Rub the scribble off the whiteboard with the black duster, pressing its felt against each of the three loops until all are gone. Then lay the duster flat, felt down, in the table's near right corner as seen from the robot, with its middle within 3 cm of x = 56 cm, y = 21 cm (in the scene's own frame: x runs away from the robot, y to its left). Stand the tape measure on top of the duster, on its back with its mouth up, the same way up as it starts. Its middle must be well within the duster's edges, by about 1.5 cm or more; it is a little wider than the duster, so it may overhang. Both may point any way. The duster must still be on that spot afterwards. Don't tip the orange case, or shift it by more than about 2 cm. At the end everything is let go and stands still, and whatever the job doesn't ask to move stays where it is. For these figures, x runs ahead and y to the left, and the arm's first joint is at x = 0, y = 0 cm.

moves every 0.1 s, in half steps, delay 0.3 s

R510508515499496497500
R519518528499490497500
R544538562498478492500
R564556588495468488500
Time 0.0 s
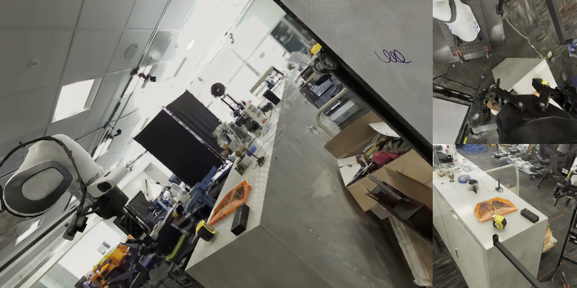C504 R409522392481597518458476588088e344467291

R584572615492458485500
R595580632489452483500
R603584643487446482500
R605586648487442482500
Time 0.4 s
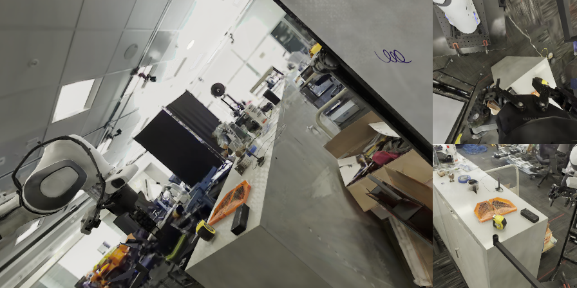C504 R414527399483597517450477584088e349463296

R604588650488444484500
R605590648490446485500
R599592641491452486500
R596594635491456486500
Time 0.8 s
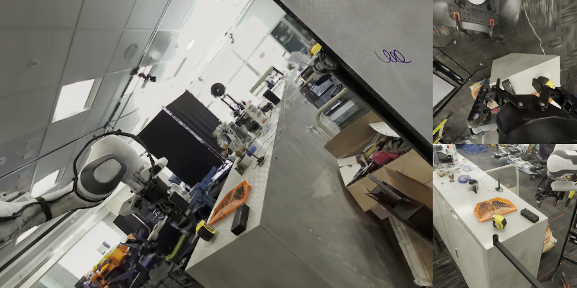C504 R427540417490599509430487570088e366457314

R582586618492462489500
R570576603494466490500
R553554580498474492500
R542536561498480492500
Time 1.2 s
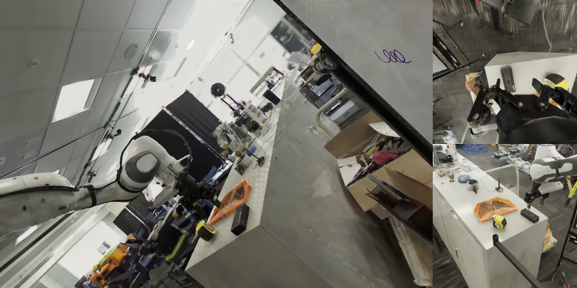C504 R441555435496600503416495554088e383458333

R527514539498486495500
R518498526500490496500
R512492516500492496500
R509490509500494496500
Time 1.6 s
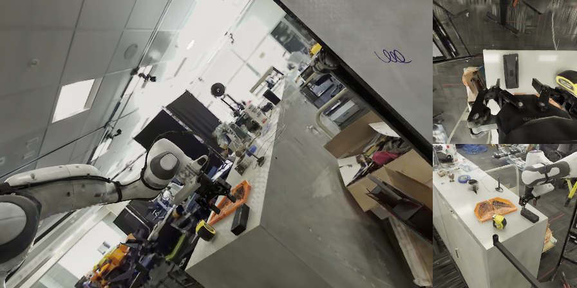C504 R447565445498600500410498544088e393463344

R507492508499494497500
R506494506499494497500
R506496506
R503498504
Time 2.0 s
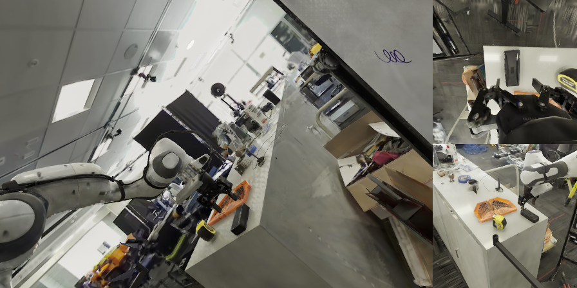C504 R449565447499600500410499543088e394464346

hold
hold
hold
hold
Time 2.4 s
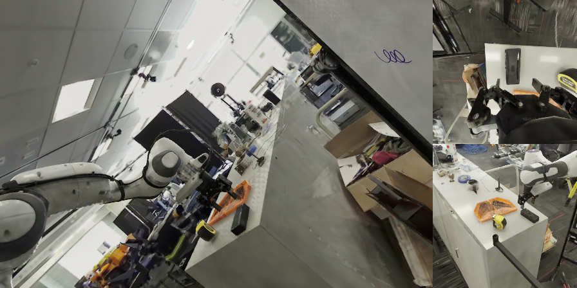C504 R449564448500600501409500541088e394464346

hold
hold
hold
hold
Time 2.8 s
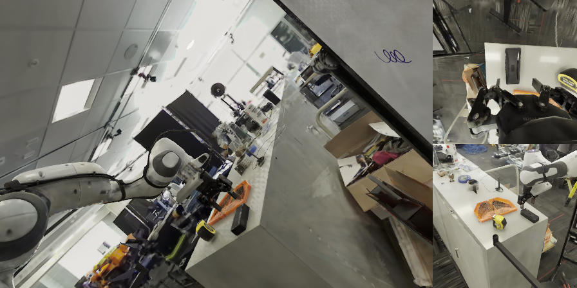C504 R449564448500600500409500540088e394464347

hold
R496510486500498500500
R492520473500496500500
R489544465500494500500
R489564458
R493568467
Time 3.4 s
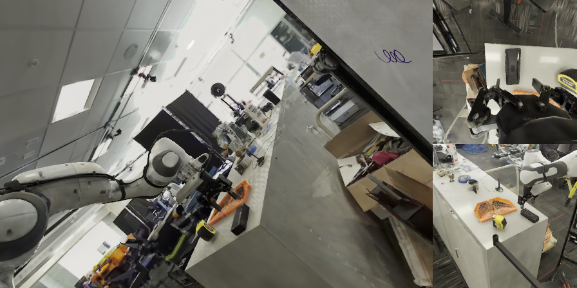C504 R449565448500600500408500540088e394464347

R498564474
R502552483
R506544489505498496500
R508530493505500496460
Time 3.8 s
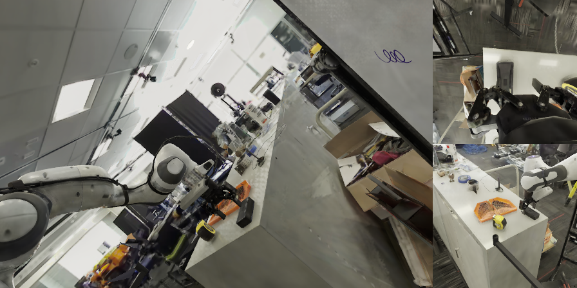C504 R447572444499600498407500538088e394464347

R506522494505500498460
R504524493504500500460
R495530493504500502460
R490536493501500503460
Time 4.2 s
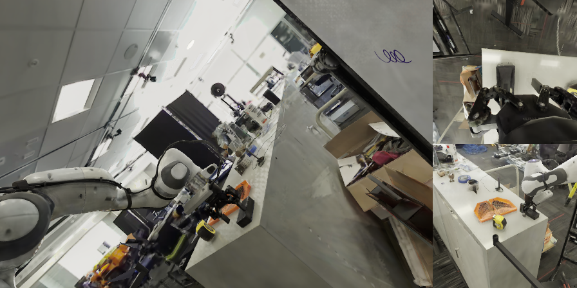C504 R448576444500600498407501537080e395464347

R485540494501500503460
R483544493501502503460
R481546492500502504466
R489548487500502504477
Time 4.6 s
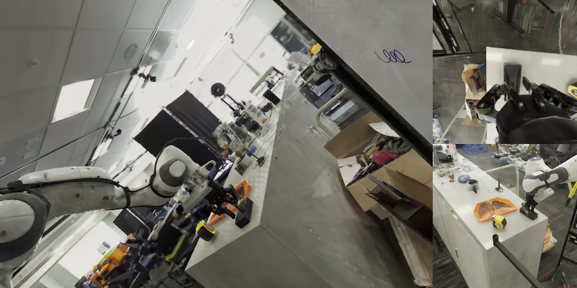C504 R450573444502600500407502537039e394464346

R495548484500504504487
R498546483500504504500
R498546483500504504500
R498546483500504504500
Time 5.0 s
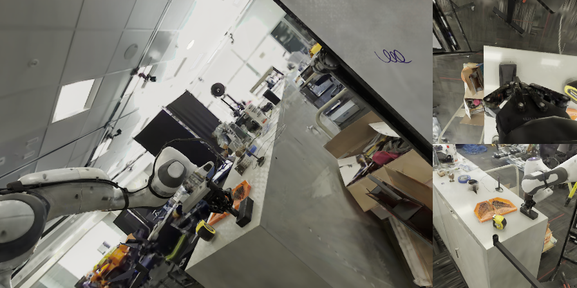C504 R448573445502600500407502536001e394464346

R498546483500504504500
R498546483500504504500
R498546483500504504500
R498546483500504504500
R498544483500504504500
R498546483500504504500
R498546483500504504500
R498544483
R498544483
R498544483
R498544483
R498544483
R498544483
R498544483
R498544483
R498544483
R498544483
R498544483
R500500500500500500500
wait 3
R500486500500500500540
R500470500500500500540
R511456506500500500540
R521442511499500502540
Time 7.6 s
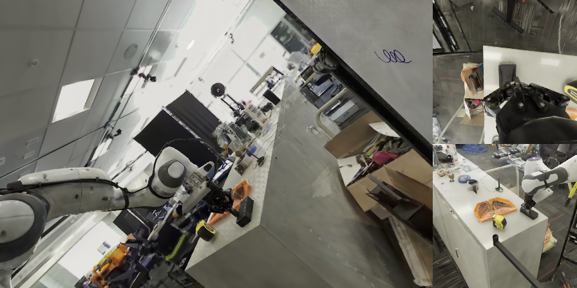C504 R448573445502600500407502536001e394464346

R541440529499500502540
R559444543501500503540
R561454544501500503540
R555466538501500503536
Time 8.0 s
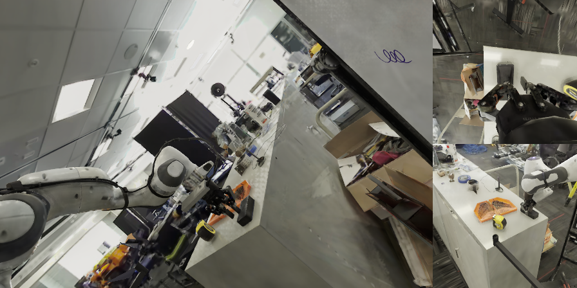C504 R448572445501600499407501536037e394464346

R538470527501500503527
R524468519502500501517
R516464513502500501507
R511460508
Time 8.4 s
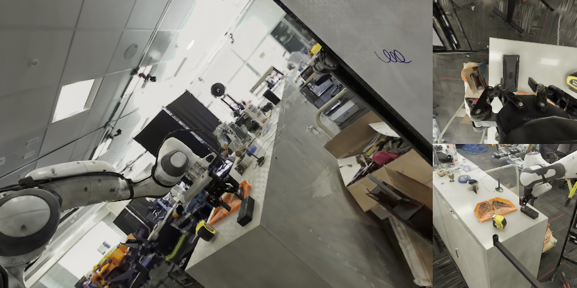C504 R454569449500600499407500536075e398466350

R511460506
R509460505
R509466505
R504476502
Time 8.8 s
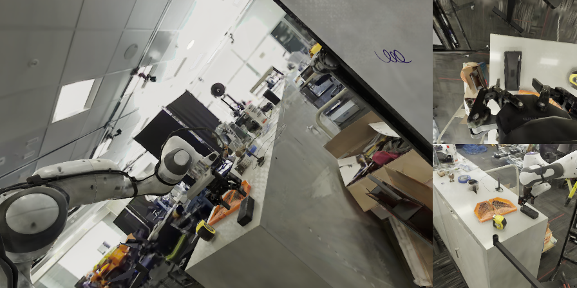C504 R456570451499600499407500536088e399468351

R501488498
R497496496
R496500495
R496500495
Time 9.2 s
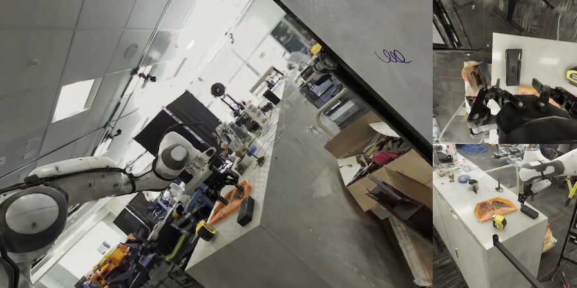C504 R457566452500600500407500536088e400468351

R496500495
R496500495
R496500495
R496500495
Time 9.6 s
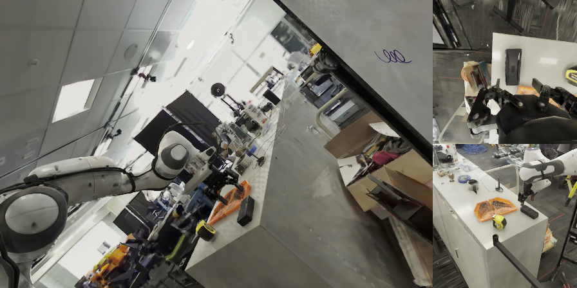C504 R457565452499600500407499536088e399468351

R497502496
R497502496
hold
hold
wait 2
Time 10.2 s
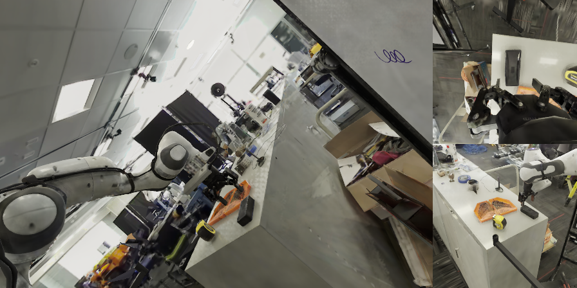C504 R457565451499600500407499536088e399467351

R503500504
R500510491501500498500
R498520478
R498542474502498496500
R500558475
R500562484
R502558492
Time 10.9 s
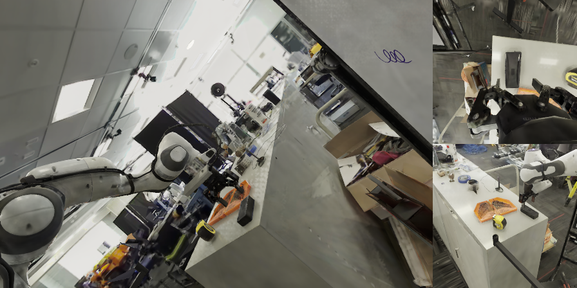C504 R456567449499600499407499536088e399467350

R504546497
R507540504
R510528507501498498460
R510520510501498498460
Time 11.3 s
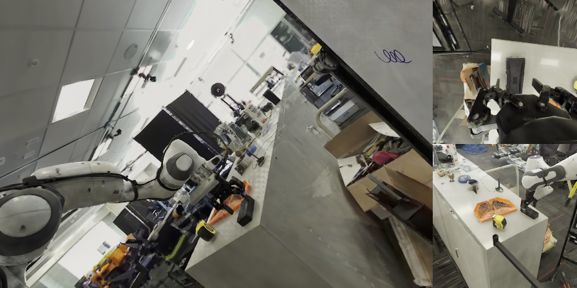C504 R455575446499600500407500536088e398467349

R510514512501498498460
R511512513502498496460
R511510513502498496460
R510510512499498497460
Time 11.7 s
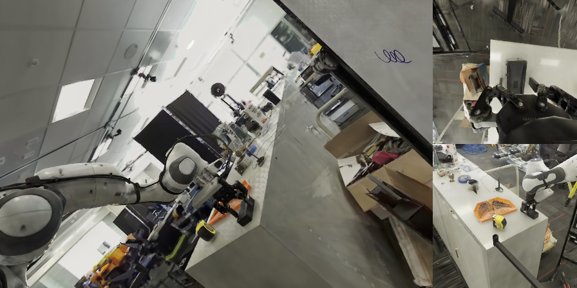C504 R455578445499600500407499536069e399467350

R509512509499500497460
R509512509499500497460
R509512509499500497460
R507510508
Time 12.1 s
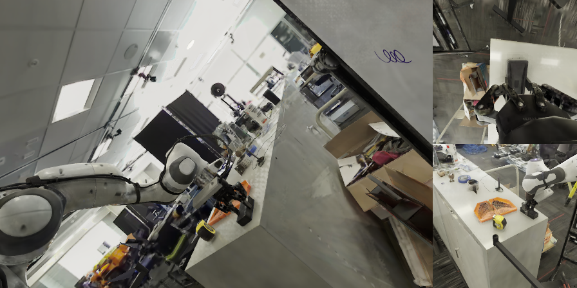C504 R455578446500600501407500536049e399467350

R506510506
R504512505
R504512505
R504512505
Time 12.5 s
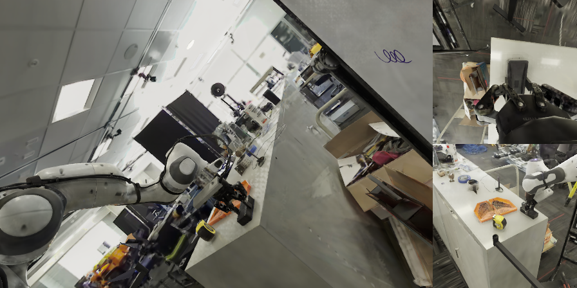C504 R456578446501600501406500535049e399467350

R503512504
R503512504
R503512504
R503512504
R501512503
R501512503
R501512503
R501510503
R501510503
R501510503
R501510503
R501512503
R501492503
R499474502
R500436500
R501400498
R505384487
R509380475
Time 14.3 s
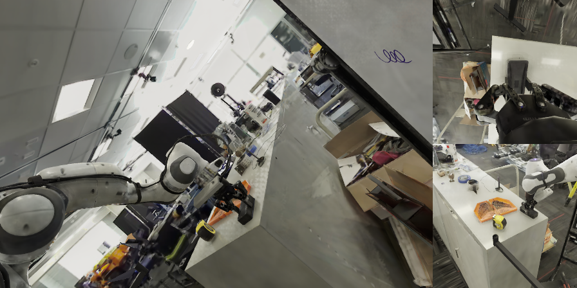C504 R456577447501600501406501535049e399467350

R509400466500504496490
R510420460503508490490
R523434444510518476490
R535438426514526465490
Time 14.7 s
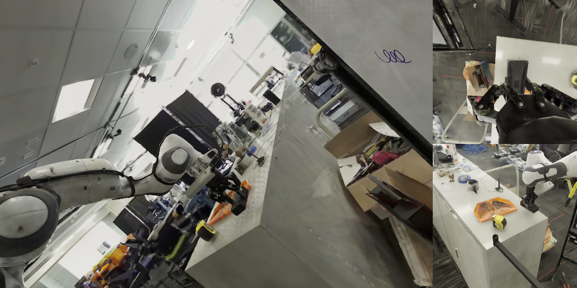C504 R459566447502600501407502536049e398466348

R553442401521536452490
R561442381525542445490
R566442367528546443490
R566444363529546441490
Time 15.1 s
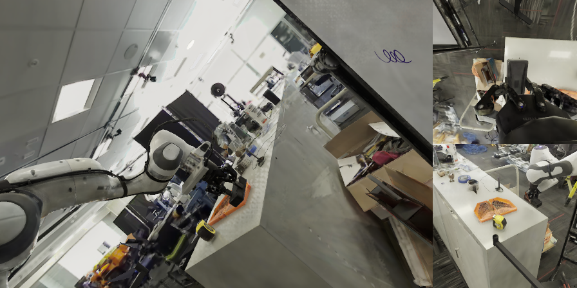C504 R466559444514599506410511542049e394463343

R564444362531546442490
R564446367531546442490
R565446369533546443490
R568444373534546441490
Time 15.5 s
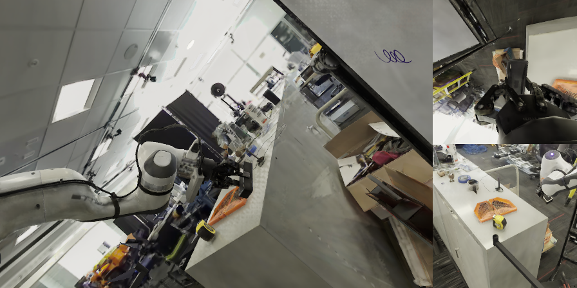C504 R481553429545589511427530561049e386458332

R570444377534546441490
R573440380535546439490
R578436383536546437490
R582432380534548436490
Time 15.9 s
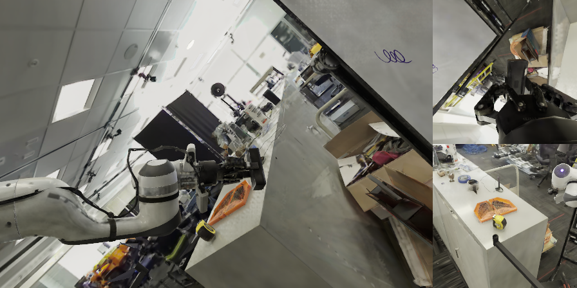C504 R494549412572569509452539579049e381457325

R581430387534546436490
R577430394533544438490
R566438410529538445490
R558446425525532452490
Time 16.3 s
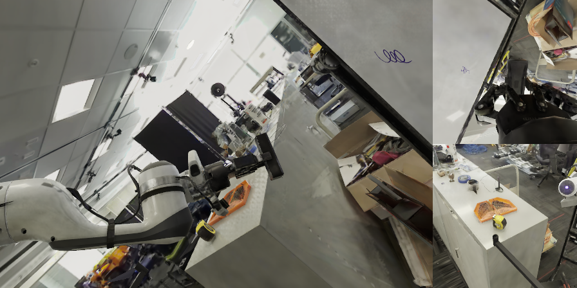C504 R507544395589545501481536591049e380457324

R543456444520524463490
R531460458514518469490
R519464474510512478490
R510466485508508484490
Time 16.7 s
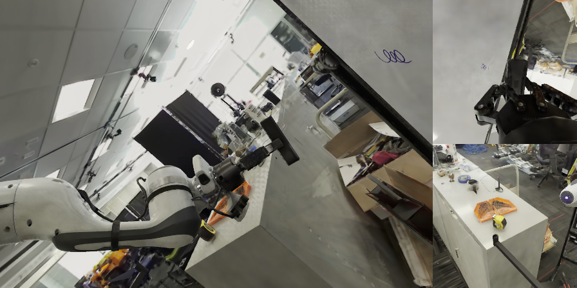C504 R517539382597523488506527596049e382457325

R506466489506506489490
R505466491506504489490
R505466491503504490490
R505466491503504490490
